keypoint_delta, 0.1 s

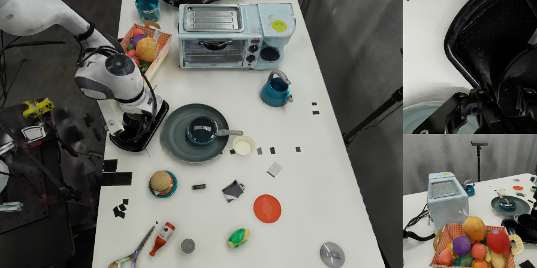R -205 865 474, -2 100 3, -45 -4 89, 32. Camera 935, 0 89 46, 100 -1 0

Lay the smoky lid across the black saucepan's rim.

R499496499502501496498500505
